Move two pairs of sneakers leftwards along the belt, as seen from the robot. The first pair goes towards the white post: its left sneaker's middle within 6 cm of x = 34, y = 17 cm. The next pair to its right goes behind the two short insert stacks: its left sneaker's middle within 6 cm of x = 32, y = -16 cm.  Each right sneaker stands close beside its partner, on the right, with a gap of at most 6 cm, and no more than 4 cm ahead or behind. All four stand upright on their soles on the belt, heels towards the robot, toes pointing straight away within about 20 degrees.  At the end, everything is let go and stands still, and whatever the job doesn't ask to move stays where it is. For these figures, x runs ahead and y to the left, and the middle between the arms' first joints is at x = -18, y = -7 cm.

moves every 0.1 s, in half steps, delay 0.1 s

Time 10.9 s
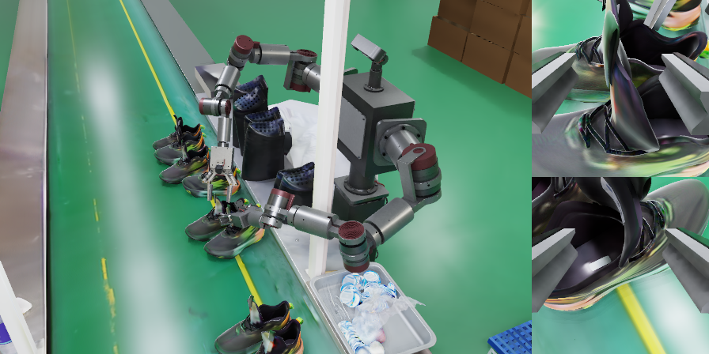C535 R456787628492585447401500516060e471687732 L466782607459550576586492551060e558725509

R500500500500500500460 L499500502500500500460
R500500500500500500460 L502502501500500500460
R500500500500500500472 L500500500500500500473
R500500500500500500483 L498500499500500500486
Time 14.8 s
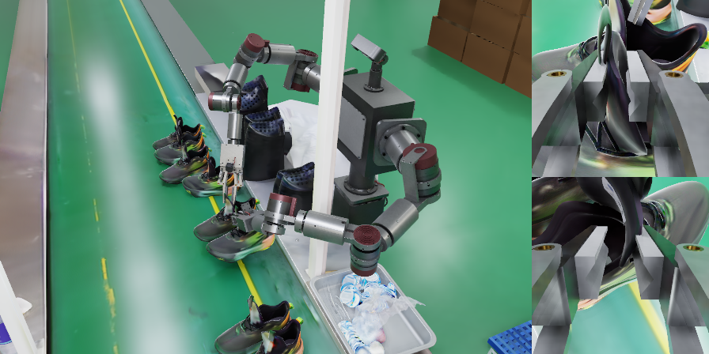C535 R468775612492585448401500515018e479681719 L475770588467550580591493541011e565721500

R515500482 L512500479500504500490
R518500479 L510502472
R517500478 L512500474501504498490
R517502477 L512500474
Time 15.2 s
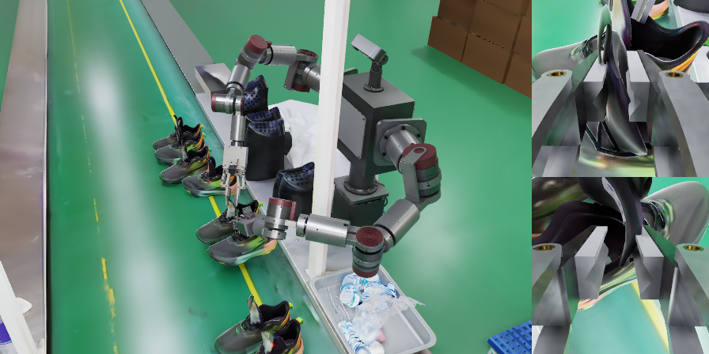C535 R470775609491585448401500517018e481681715 L477770584469550581592493539011e567721499

R519502477 L511500476502504501490
R518502479 L512500474
R511500487 L508502484
R511508487 L507508486
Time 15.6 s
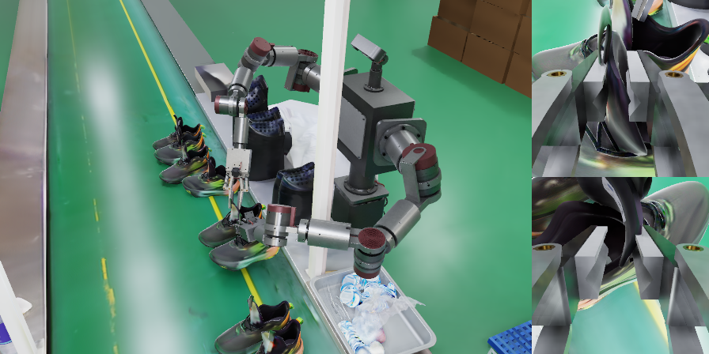C535 R473774604491585447401500517018e484682711 L480770579471550582593493537011e568721498

R513514483 L509514482
R515518482 L510516480
R514516484 L509514482
R513514488 L507514486
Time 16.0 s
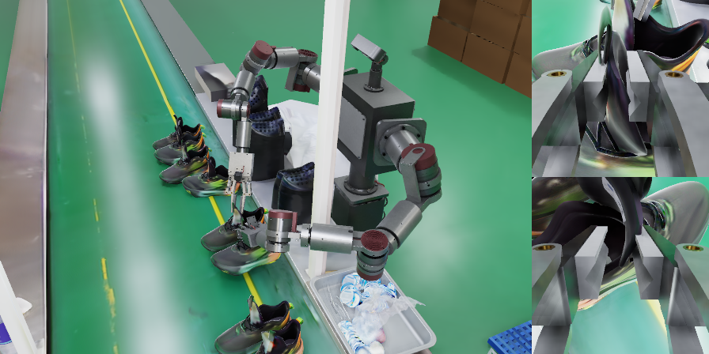C535 R476777601491585447401500517018e486685708 L481773575471549582593493537011e570722497

R510512489 L505512487
R509512488 L505510487
R509510488 L507510488
R507506494 L505506493
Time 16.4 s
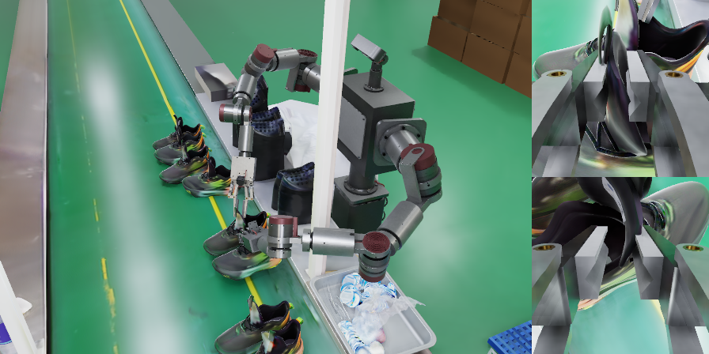C535 R478779598491585448401500517018e487687705 L482775572471549582593493537011e571723496

R503508497 L501508496
R501512498 L501510498
R503512499e494518500 L503510499
R503510499e493518502 L503510499
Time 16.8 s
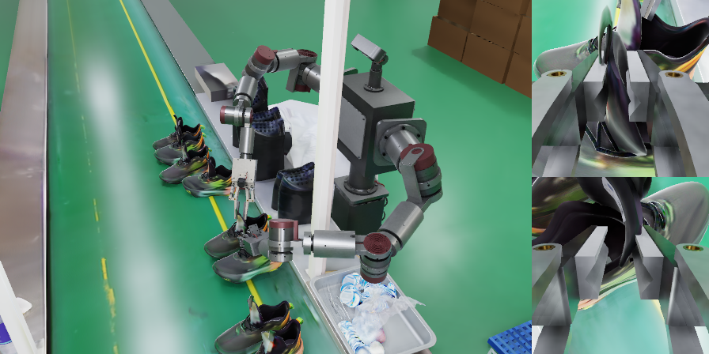C535 R479781597491585447401500516018e488688704 L483777571471550582593493537011e572724496

R501510498 L501510498
R500510500 L500508500
R503508499 L502508501
R501506498 L503506499
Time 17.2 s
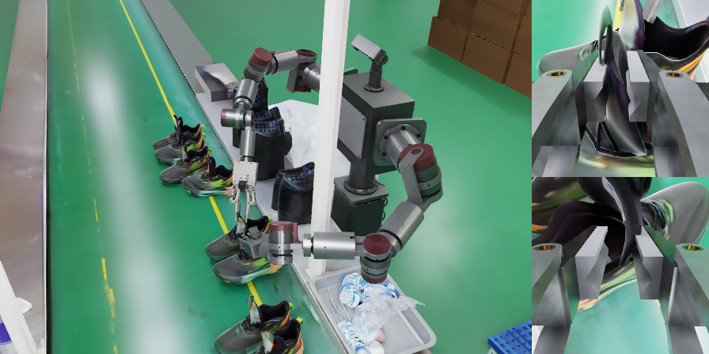C535 R479783597492585448401500516018e487691704 L483779571471550582593493537011e572725496

R501506498 L501506498
R500506500 L500506500
R502506501 L502504501
R501504498 L502504501
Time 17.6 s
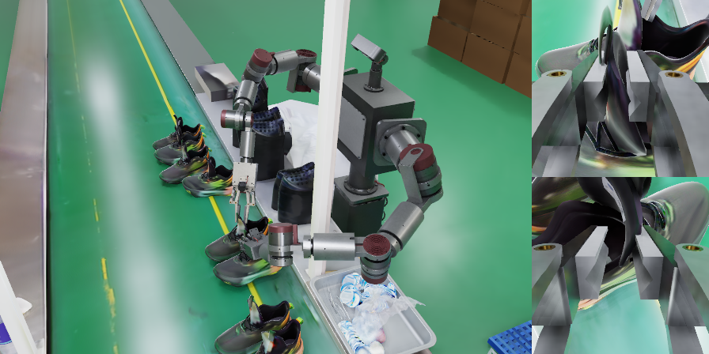C535 R479784597492585447401501517018e487692704 L483780570471550582593493537011e572726497

R501504498 L500504500
R503506499 L501504498
R500506500 L500504500
R502506501e495514502 L500506500
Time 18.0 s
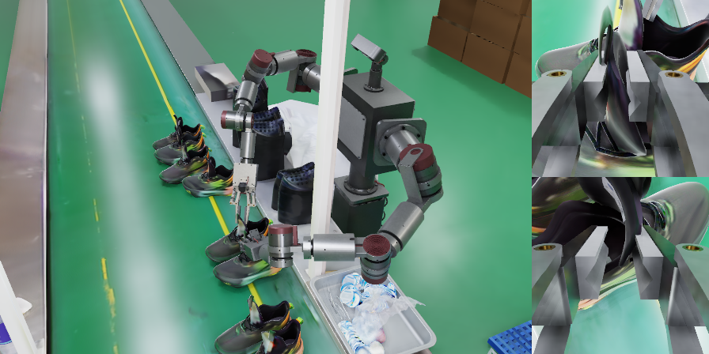C535 R479785596492585447401501517018e487692704 L483781570471550582592493537011e572726497

R500506500e495514502 L502504501
R500506500 L502504501
R501504498 L501504498
R501504498 L501504498
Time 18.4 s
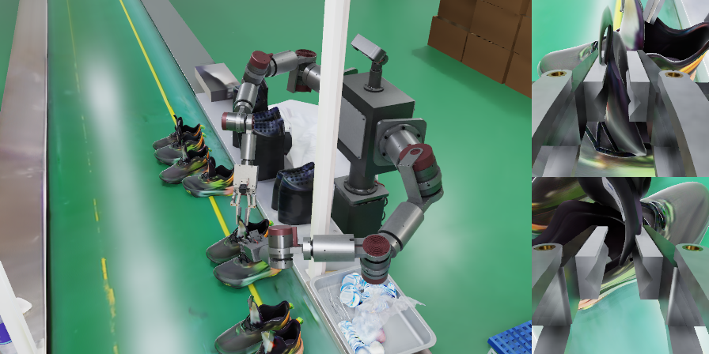C535 R479786597492585448401500516017e487694704 L483782570471550582592493537011e572726497

hold
hold
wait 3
R500488504500500500540 L503492492500502500540
R502476507500500500540 L506484485500502500540
